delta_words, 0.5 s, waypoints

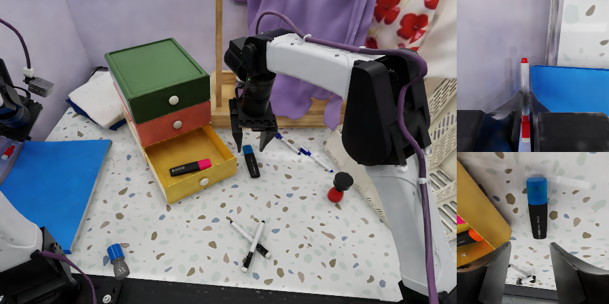R 61 497 464, -7 99 10, 99 6 10, 52. L -527 507 498, -41 74 53, 87 50 -3, 9. Camera 568, 1 75 66, 100 -2 0

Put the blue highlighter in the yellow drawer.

R right 10 down 4 away 9 tipaway 1 cw 2 tipright 3 open 1 L close 9
